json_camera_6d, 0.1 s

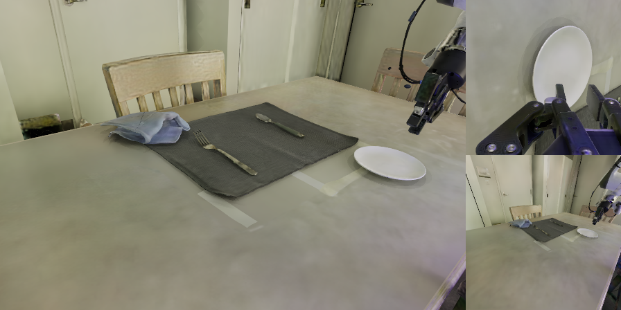R 387 -64 672, -55 84 -4, -55 -40 -73, 30. Camera 330, 5 -88 -48
{"arm": {"position": [0.387, -0.064, 0.672], "rotation": [0.629, 0.378, -0.679, -0.552, -0.397, -0.733], "gripper": 0.030}}

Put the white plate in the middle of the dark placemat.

{"arm": {"position": [0.388, -0.043, 0.689], "rotation": [0.629, 0.392, -0.672, -0.502, -0.455, -0.736], "gripper": 0.030}}
